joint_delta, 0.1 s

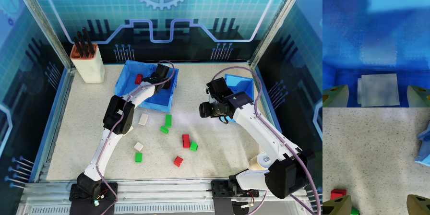R joints 22 79 69 -56 7 16, 300 -206 180, 41 4 -91, 9 -100 0, 54. L joints -31 150 125 -21 -13 -13, 586 -1 39, 69 -16 -71, -22 -97 0, 54. Camera -118 22 918, 51 -2 -86, -2 -100 1

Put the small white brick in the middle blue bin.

R500500500500500500501 L504507487502512508501
